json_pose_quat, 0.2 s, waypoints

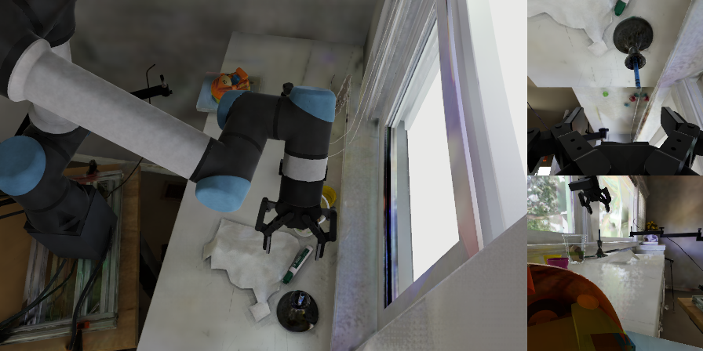R 600 -156 228, -5 -64 -77, 100 -7 0, 85. Camera 567 -425 933, -4 52 -85, 100 8 0
{"arm": {"position": [0.600, -0.156, 0.228], "rotation": [0.232, 0.688, 0.640, -0.250], "gripper": 0.085}}

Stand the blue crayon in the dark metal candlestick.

{"done": true}
